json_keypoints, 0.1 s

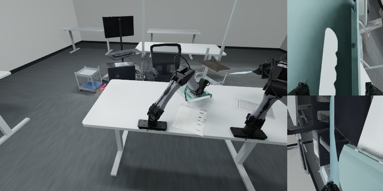R 353 -412 300, 86 28 -43, -42 -12 -90, 1. L 469 -44 75, 94 0 -34, 30 -48 82, 39. Camera -690 295 715, 83 9 -55, 11 -99 0
{"right": {"points": [250.3, -446.0, 351.7, 357.2, -410.8, 308.9, 348.6, -413.4, 290.3]}, "left": {"points": [356.0, -44.6, 115.9, 477.7, -58.4, 99.5, 460.0, -29.7, 50.8]}}

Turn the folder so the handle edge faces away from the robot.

{"right": {"points": [250.4, -446.1, 352.0, 357.2, -411.0, 308.9, 348.9, -413.5, 290.9]}, "left": {"points": [363.3, -17.2, 158.9, 468.5, -74.6, 128.2, 452.7, -45.4, 78.2]}}
